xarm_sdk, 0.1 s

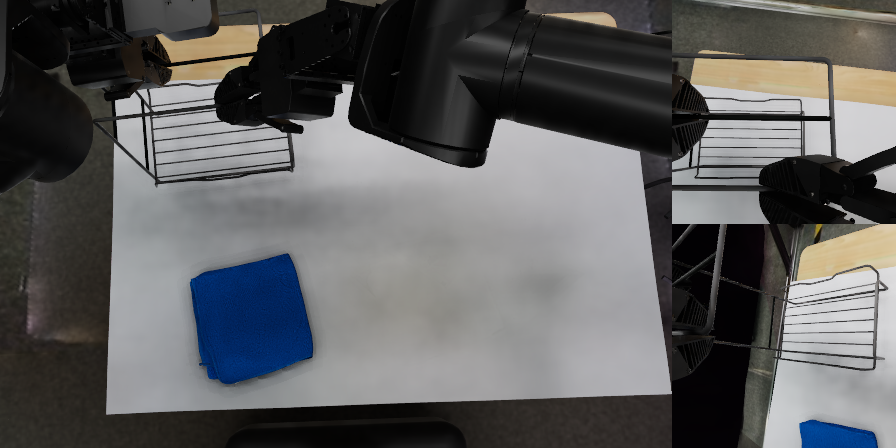R 481 110 299, 8 65 -76, -99 -7 -16, 5. L 529 191 296, 21 -16 -96, -98 -8 -20, 3. Camera 204 6 990, 20 -1 -98, -4 -100 0
right.set_servo_cartesian([481.1, 110.5, 298.9, -168.1, 39.3, -78.6])
right.set_gripper_position(41)
left.set_servo_cartesian([528.6, 190.6, 296.2, -168.1, -9.8, -87.3])
left.set_gripper_position(31)

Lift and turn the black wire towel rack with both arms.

right.set_servo_cartesian([468.9, 101.6, 304.9, -167.4, 39.1, -86.2])
right.set_gripper_position(0)
left.set_servo_cartesian([527.2, 173.0, 301.2, -167.7, -9.8, -95.8])
left.set_gripper_position(0)
